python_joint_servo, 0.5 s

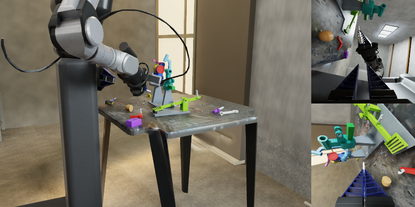R joints 16 -34 42 -117 -19 13 -10, 242 -6 109, 64 61 -47, -36 -31 -88, 4. L joints -10 59 -94 -98 42 -55 16, 110 60 150, 50 -86 -9, 22 2 98, 25. Camera -218 -1180 325, 39 90 -22, 92 -40 0
right.servo_j([0.271, -0.599, 0.738, -2.046, -0.325, 0.231, -0.168])
right.gripper.move(0.004)
left.servo_j([-0.179, 1.035, -1.638, -1.708, 0.738, -0.967, 0.287])
left.gripper.move(0.025)

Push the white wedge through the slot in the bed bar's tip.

right.gripper.move(0.000)
left.servo_j([-0.146, 0.866, -1.580, -1.546, 0.810, -1.059, 0.119])
left.gripper.move(0.024)
